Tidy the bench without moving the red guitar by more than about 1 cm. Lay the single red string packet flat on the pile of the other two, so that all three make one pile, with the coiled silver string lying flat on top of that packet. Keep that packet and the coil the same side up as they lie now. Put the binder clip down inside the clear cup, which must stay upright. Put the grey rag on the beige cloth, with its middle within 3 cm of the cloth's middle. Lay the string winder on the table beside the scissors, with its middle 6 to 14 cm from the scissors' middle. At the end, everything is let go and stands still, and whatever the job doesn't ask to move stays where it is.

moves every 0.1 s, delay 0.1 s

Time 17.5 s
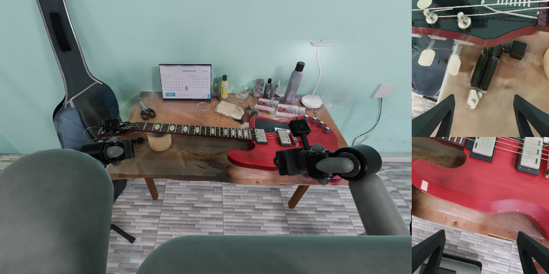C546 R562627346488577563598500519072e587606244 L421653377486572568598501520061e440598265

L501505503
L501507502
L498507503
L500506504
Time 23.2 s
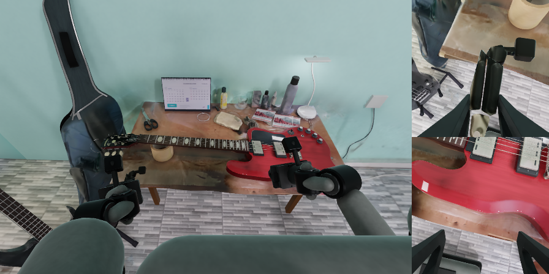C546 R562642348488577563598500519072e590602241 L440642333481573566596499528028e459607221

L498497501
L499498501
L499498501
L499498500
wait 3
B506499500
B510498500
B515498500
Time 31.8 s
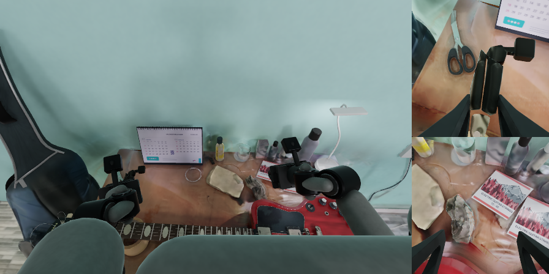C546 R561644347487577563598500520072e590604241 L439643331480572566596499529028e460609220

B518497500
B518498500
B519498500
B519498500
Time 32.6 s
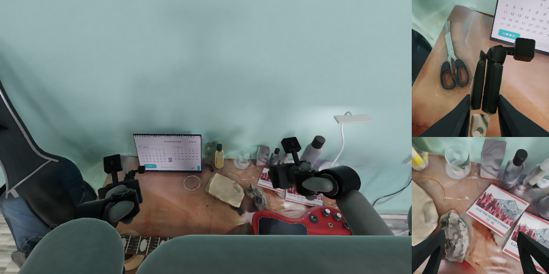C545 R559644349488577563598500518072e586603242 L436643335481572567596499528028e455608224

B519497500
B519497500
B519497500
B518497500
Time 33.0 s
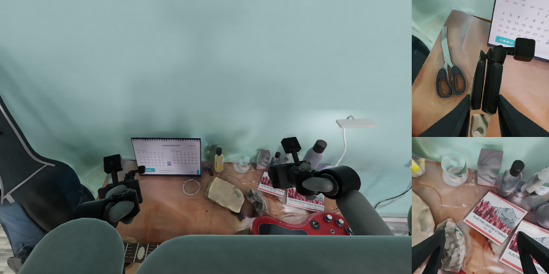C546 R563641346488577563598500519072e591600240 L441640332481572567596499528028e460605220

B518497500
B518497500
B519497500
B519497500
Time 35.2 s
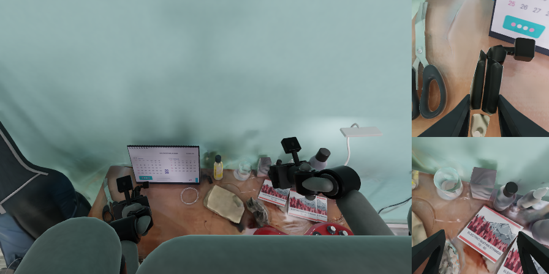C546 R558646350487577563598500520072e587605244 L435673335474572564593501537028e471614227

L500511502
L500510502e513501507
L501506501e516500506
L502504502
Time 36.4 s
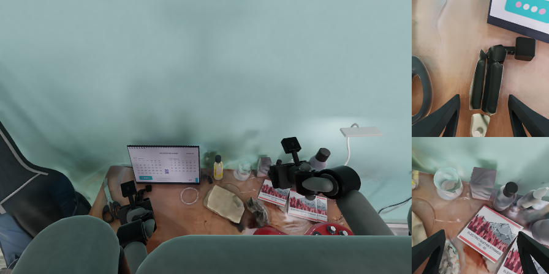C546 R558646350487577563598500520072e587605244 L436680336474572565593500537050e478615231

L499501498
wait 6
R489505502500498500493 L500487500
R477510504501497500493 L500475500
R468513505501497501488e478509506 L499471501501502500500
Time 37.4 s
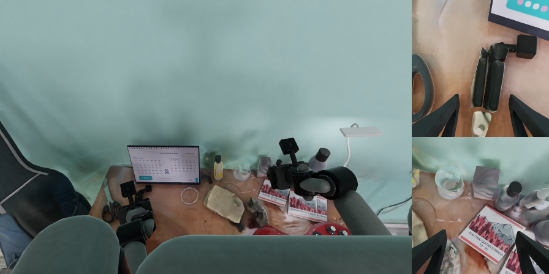C546 R555648350486577562598500522068e586606244 L435678336474572564593500537051e477615231

R468511508501498501492e472512506 L499479498499504500500
R469510507501498502495 L499487495498505500500
R468511506500498501492 L498488497498508500500
R469510508501498500492e475507507 L499489499497511500500
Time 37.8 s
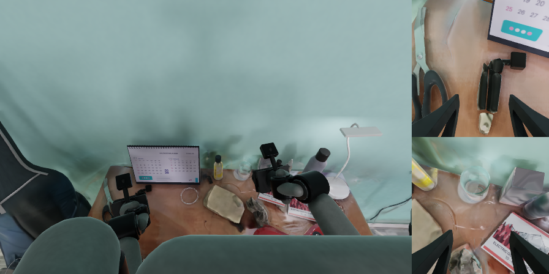C546 R543654351483577562597501526055e578609247 L434670336477573565595501532051e475614229

R468509509502498500495e471508506 L498489498496512501500
R466510508501498502492 L498488500497513501500
R465513505500497502492 L497486503497514500500
R468511507501497501495 L496487503497513501500
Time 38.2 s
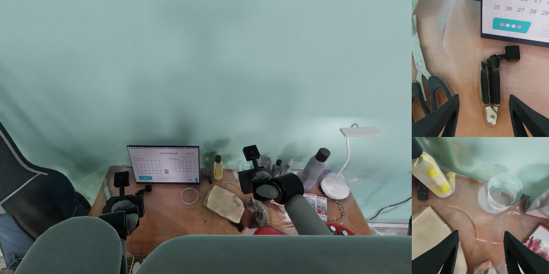C546 R530660354481576562596500529043e569612250 L433668334487576563599503516051e465613226

R470508510502498500492e470504506 L498486503497513501500
R467510509502498500492e465504504 L499487502497514500500
R464510505500498502500 L497487502497513500500
R464513503500497502494 L497486502497515501500
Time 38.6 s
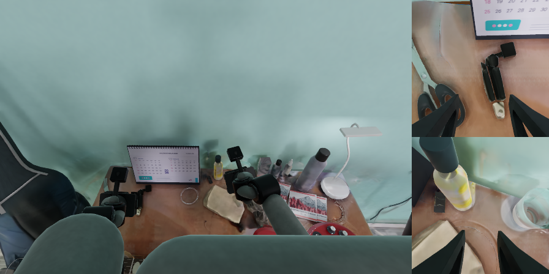C546 R518665357479575563595499532032e560613253 L431664335497580560600505498051e454610225

R468512507501497501494 L498485502496517501500
R477505507e477499504 L497488501497512501500
R481502508e476499502 L498487502497513501500
R479506507501499501500 L499486500496516500500
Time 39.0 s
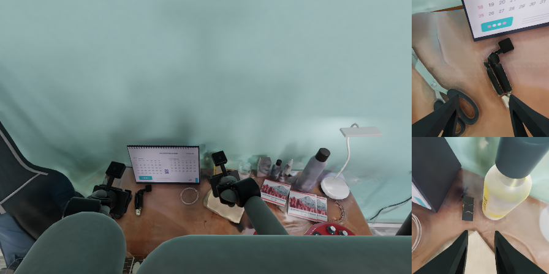C546 R507670358477575562593499536026e553613256 L429660335507583556598506479051e441605226

R483514507 L495483501495519501500
R491515509 L496483502496520501500e461472508
R495504510e488497506 L500489502498513501500
R499497507e491498501 L497491499496512501500
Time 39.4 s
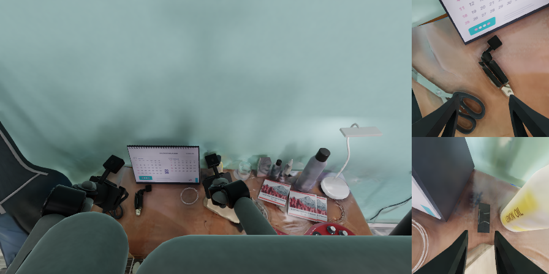C546 R502676360475575561593500537026e547613258 L427654335518586548590505457051e429597228

R499496503 L499491498495515500500
R498498500 L498492499497512501500
L498492500498510501500
L500494498497511499500
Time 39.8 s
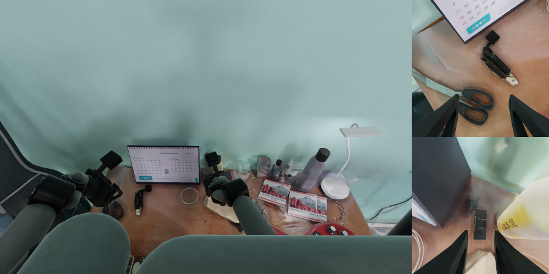C546 R502676361476574562593499537026e546612259 L425651335524588541582504443051e422590230

L497492499497511500500
L499494499497508500500
L501495498497508500500
L500494498497509500500
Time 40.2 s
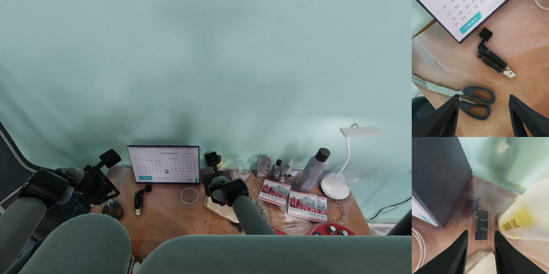C546 R502676361475574562593500537026e545612259 L424649334528590534574502433051e418586232

L499493499498510500500
L501496499498506499500
L502498499
L503500499
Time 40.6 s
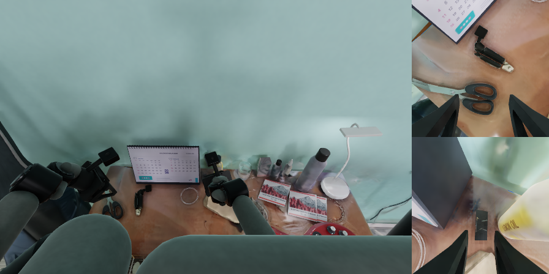C546 R502676361475574562593500537026e545612259 L423647334530591529567501426051e415583233

L503500499
L503500499
L504500499
L503500499
L502499500
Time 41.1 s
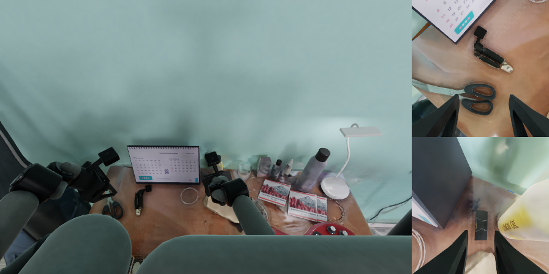C546 R502676361475574562593500537026e545612259 L423647334531591529568500426051e415583233

hold
R500504500500500500493
R500508500500500500493
R500506500
R499505501
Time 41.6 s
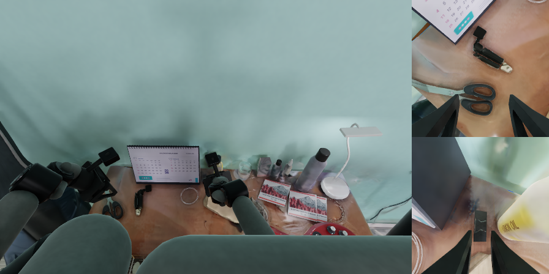C546 R502677361475574562593500537019e545612259 L423647334531591529567500426051e415583233

R498504503
R498505502
R499503505
R499503506
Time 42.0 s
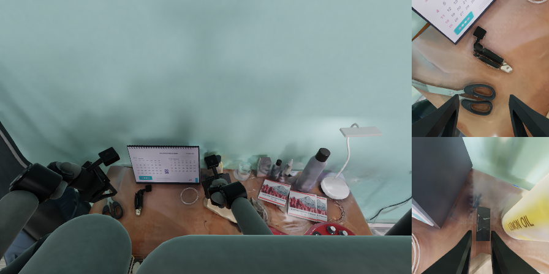C546 R501680362475575562593500537019e544612260 L423647334531591529567500426051e415583233

R499503505
R500502502
R501502500
R501502499
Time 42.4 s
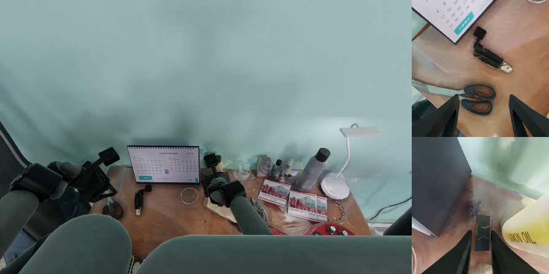C546 R501680363475574563593500537019e544612262 L423647334531591529567500426051e415583233

R501502499
R501502499
R501502499
R501502498
R501502498
R501501499
R501501499499500500495
R501500500500500500495
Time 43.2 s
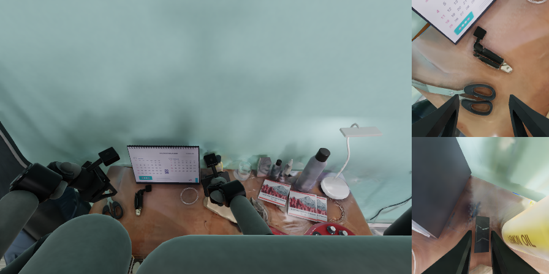C546 R501680364475574563593500537019e544612262 L423647334531591529567500426051e415583233

R500500499500500500493
R499499499500500500494
R499499499500500500494
R499499500500500500495
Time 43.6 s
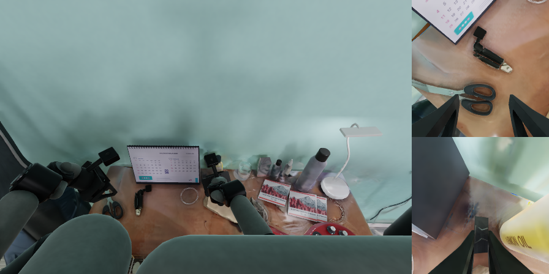C546 R501680364475574563593500537013e544612262 L423647334531591529567500426051e415583233

R499499499500500500506
R501490495
R503481491
R505476488
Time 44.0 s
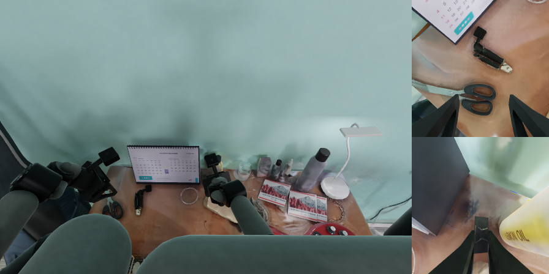C546 R502679362475574562593500537013e544612261 L423647334531591529567500426051e415583233

R505476489
R503485493
R501494497
R500497500
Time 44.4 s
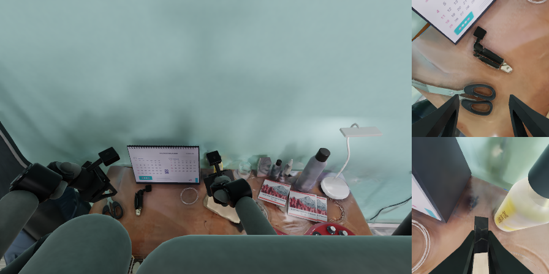C546 R503672359475574563593500537013e547613256 L423647334531591529567500426051e415583233

R500497500
R500497500
R500498500
R499498500
R500498500
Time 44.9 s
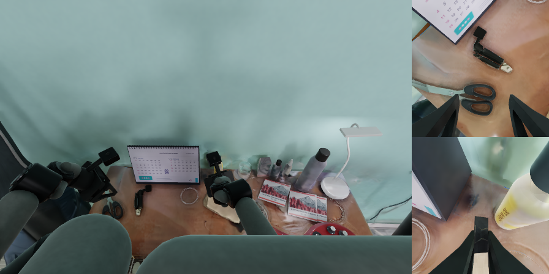C546 R503672359475574563593500537013e548613255 L423647334531591529567500426051e415583233

R500498501
R500498501
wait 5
R504496494500494496500
R509494487499489492500
R513494483499485489500
R516493484500484487500
R515493485500483486500
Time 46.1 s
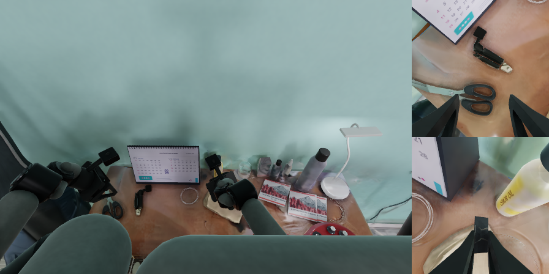C546 R506670353474578557586491550013e556613255 L423647334531591529567500426051e415583233

R516492487500483486500
R518491492500483487500
R519489496501484487500
R520488500501484487500
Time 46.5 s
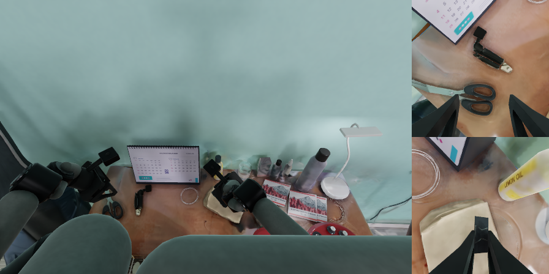C546 R511668348475582551569478569013e570609259 L423647334531591529567500426051e415583233

R519487502500483487500
R521486507500484486500
R522484512501484486500
R521485514501484487500
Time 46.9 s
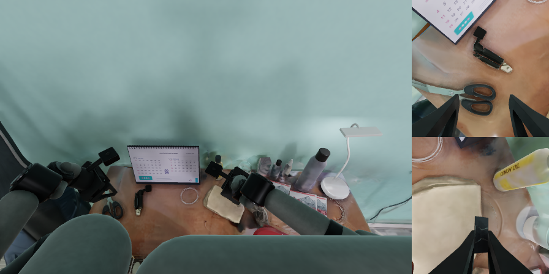C546 R517663347479587545547469583013e582600269 L423647334531591529567500426051e415583233

R521487516501484487500
R520490517501484486500
R518490518501484486500
R517491521501484487500
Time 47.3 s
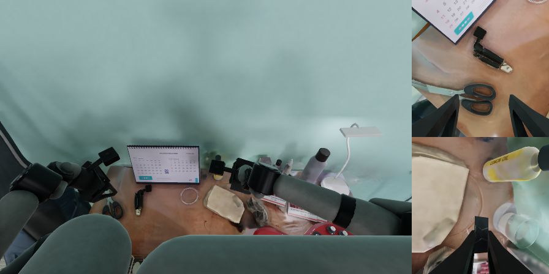C546 R523659352485590541521463590013e589588280 L423647334531591529567500426051e415583233

R516493523500484487500
R515495523500484487500
R513495524501484487500
R510495524501483488500
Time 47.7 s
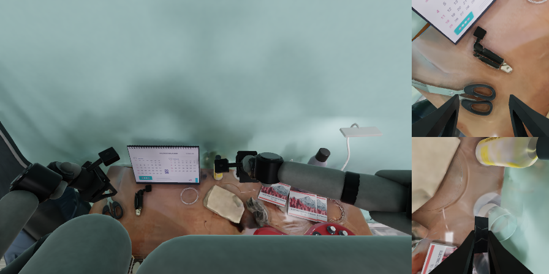C546 R529659359492592538494462592013e590577289 L423647334531591529567500426051e415583233

R509495524500483488500
R510496524500484487500
R508496522500485488500
R503496514500490493500
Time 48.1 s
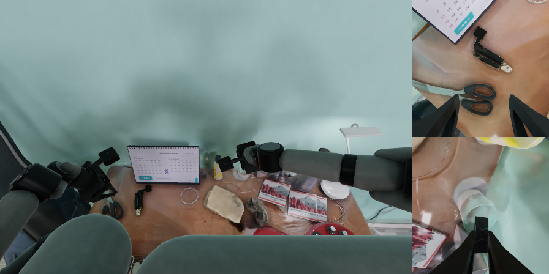C546 R533658368499593537467465588013e588570295 L423647334531591529567500426051e415583233

R503498511500491493500
R504501510499490492500
R504500508499492494500
R501500506500496497500
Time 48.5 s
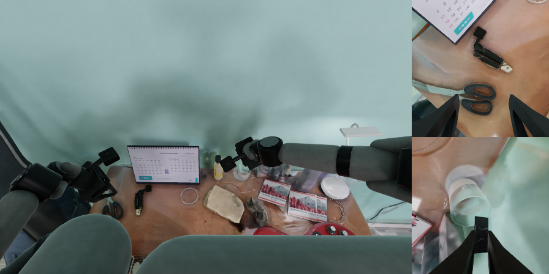C546 R535659372503593536453469583013e585568298 L423647334531591529567500426051e415583233

R500504503
R500507501
R500507501
R499508500
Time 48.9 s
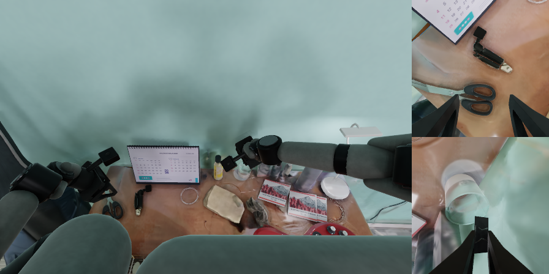C546 R536660374505593536451471582013e584568298 L423647334531591529567500426051e415583233

R499506502
R499502503
R498500502
R499498502
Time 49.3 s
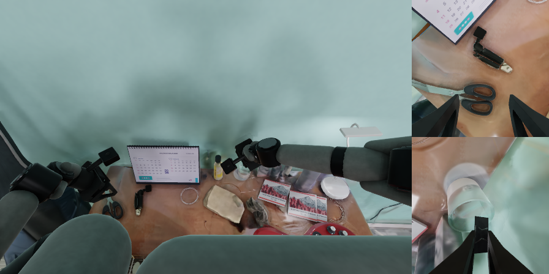C546 R536663373505593536451471582013e583569298 L423647334531591529567500426051e415583233

R499499502
R499499502
R499499502
hold
hold
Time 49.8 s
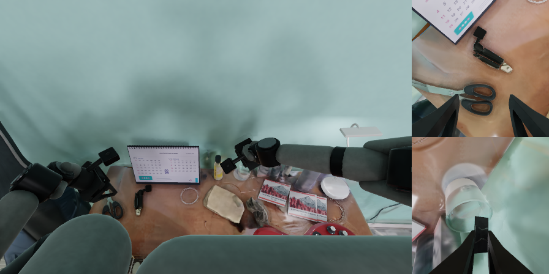C546 R536663374505593536450471582013e583569298 L423647334531591529567500426051e415583233

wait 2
R502502499
R504505499
R504508499
R502510499
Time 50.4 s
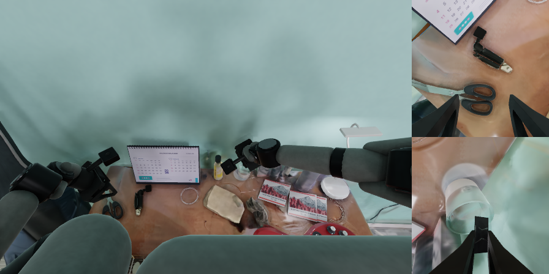C546 R536664374505593537450470581013e582570298 L423647334531591529567500426051e415583233

R499509499
R498508499
R499506500
R500506500
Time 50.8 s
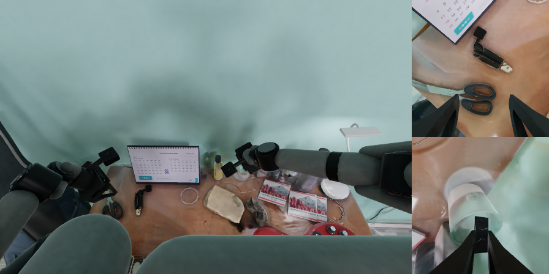C546 R537668374505593536450471582013e581572298 L423647334531591529567500426051e415583233

R499506500
R499506499
R499503500500500500514
R499500500500500500507
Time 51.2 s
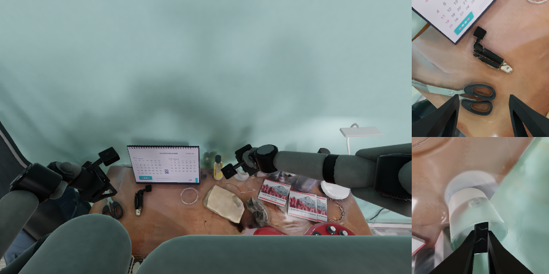C546 R537671374505593536450471582015e580573298 L423647334531591529567500426051e415583233

hold
hold
hold
hold
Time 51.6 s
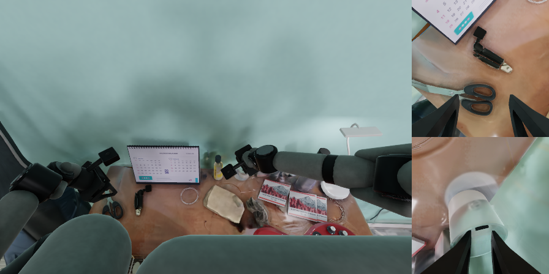C546 R537671374505593536450471582020e580574298 L423647334531591529567500426051e415583233

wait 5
R500488500
R501477499
R503478494499505502500
R508487490498511503500
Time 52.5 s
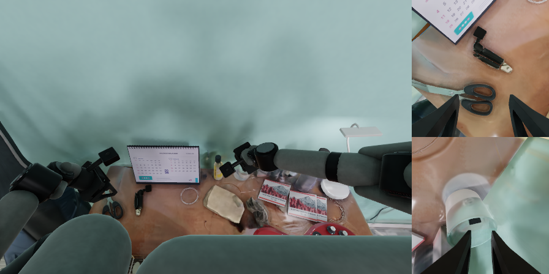C546 R535665374503593537451469581020e582572297 L423647334531591529567500426051e415583233

R509499482497515506507
R506505477496517508507
R506508475496518508510
R506506477496519508507
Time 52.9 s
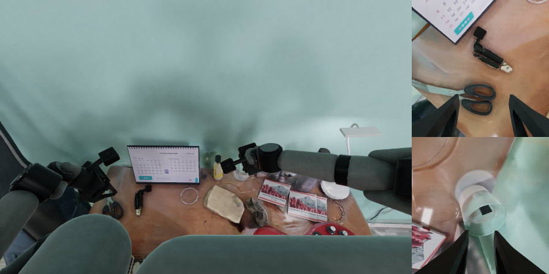C546 R537664368502594534471468590027e586573295 L423647334531591529567500426051e415583233

R506505477496519509509
R506506477497518509506
R506507475497518508509
R505508474496518508506
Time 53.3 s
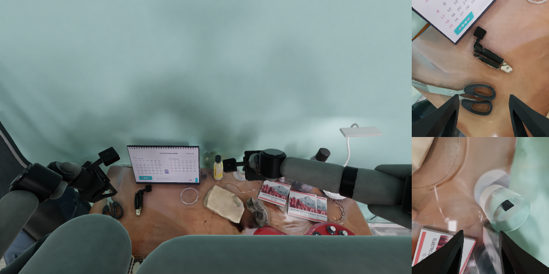C546 R538665361499595531500469595037e589578289 L423647334531591529567500426051e415583233

R504507475496518509509
R505506476496518508506
R505507474496518508509
R504507473496518509506
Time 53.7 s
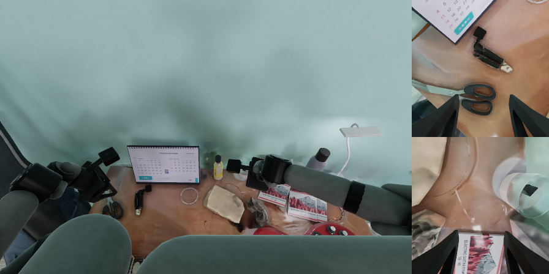C546 R540666353495596528527474593047e592584282 L423647334531591529567500426051e415583233

R504508473495518509509
R505508473495518508507
R503507473496518509509
R502507473496517509506
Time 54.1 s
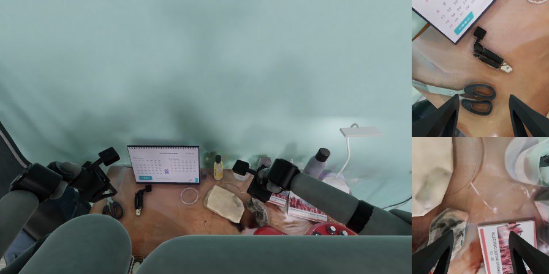C546 R542667345490596527553482583057e592593271 L423647334531591529567500426051e415583233

R502509471495517509509
R501508472495518509506
R498509476496517509505
R495511479496515509500
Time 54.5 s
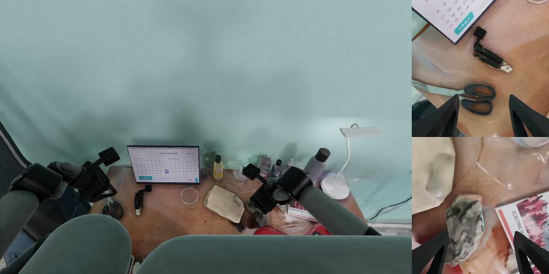C546 R545670337486595526574492567066e589601258 L423647334531591529567500426051e415583233

R496515485497510506500
R496514492498505503500
R496511496499502502500
R499508499
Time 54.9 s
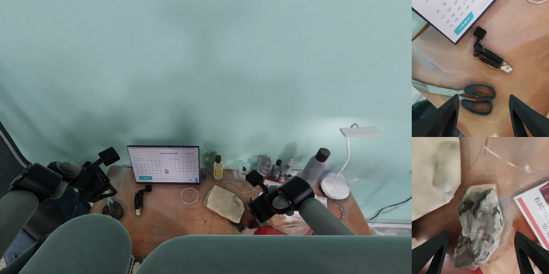C546 R544675332483595525582500557067e584606251 L423647334531591529567500426051e415583233

R499508499
R498508498
R499508498
R499508498
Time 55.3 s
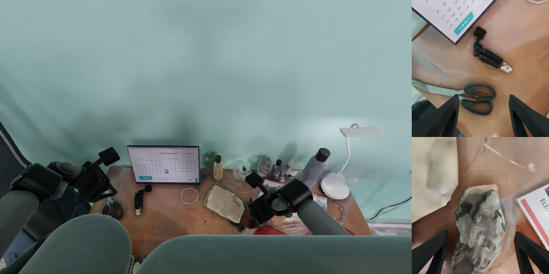C546 R543678332482595525582500557067e583606251 L423647334531591529567500426051e415583233

R499507498
R498504499e502497502
R498501499e503497502
R498500498
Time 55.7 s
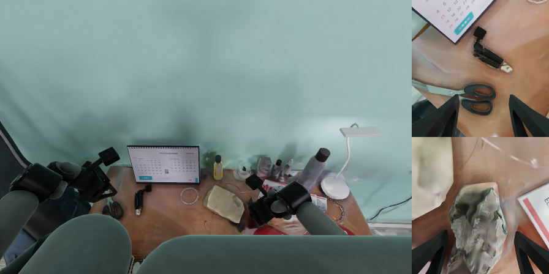C546 R544680332483595525583500556067e583607250 L423647334531591529567500426051e415583233

hold
hold
hold
hold
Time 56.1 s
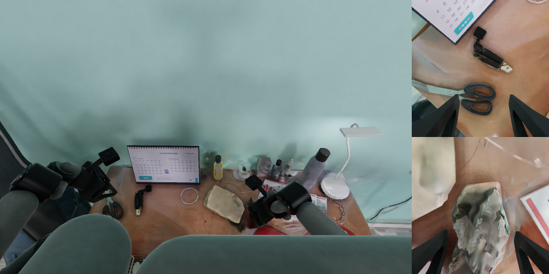C546 R544680332482595525583500556067e583606251 L423647334531591529567500426051e415583233

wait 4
R500499500500500500495
R501499500500500500495
R501499500500500500490
R500499500500500500490
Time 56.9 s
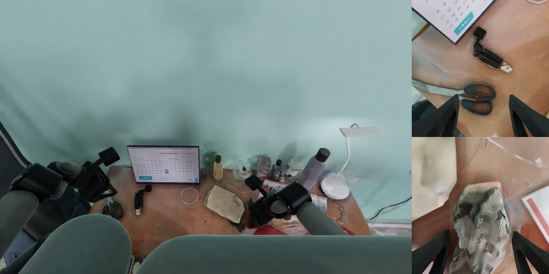C546 R544680332482595525582500557061e583606251 L423647334531591529567500426051e415583233

R500498500500500500490
R500498500500500500490
R501499499500500500490
R501500499500500500490
